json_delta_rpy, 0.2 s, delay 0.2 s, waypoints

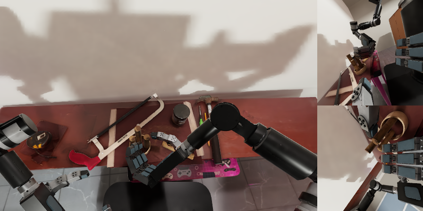R 421 67 110, 79 62 0, 62 -79 0, 44, tips -112 -64 132, -111 -114 135, -86 -132 134, -62 -151 126. L 267 244 87, 67 -73 -14, -71 -69 15, 109, tips -110 45 143, -155 169 134, -129 188 131, -104 208 123. Base. Camera 220 57 734, 49 -5 -87, -1 -100 6

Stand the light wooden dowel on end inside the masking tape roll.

{"right": {"position": {"x": -11.3, "y": -13.7, "z": 3.9}, "rotation": {"roll": -0.3, "pitch": -0.4, "yaw": 0.5}, "thumb": {"thumb_x": -0.2, "thumb_y": -0.8, "thumb_z": -0.6}, "index": {"index_x": 0.0, "index_y": -0.1, "index_z": 0.0}, "middle": {"middle_x": -0.2, "middle_y": -0.3, "middle_z": 0.1}, "ring": {"ring_x": -0.4, "ring_y": -0.6, "ring_z": 0.1}}, "left": {"position": {"x": 0.3, "y": -0.3, "z": 0.3}, "rotation": {"roll": -0.1, "pitch": 0.0, "yaw": 0.0}, "grip": 0.95, "thumb": {"thumb_x": 0.5, "thumb_y": 0.1, "thumb_z": 0.0}, "index": {"index_x": -0.6, "index_y": 0.7, "index_z": 0.0}, "middle": {"middle_x": -0.5, "middle_y": 0.6, "middle_z": -0.3}, "ring": {"ring_x": -0.4, "ring_y": 0.5, "ring_z": -0.3}}, "base": {"forward": 0.0, "left": 0.0, "turn_left": 0.1}}
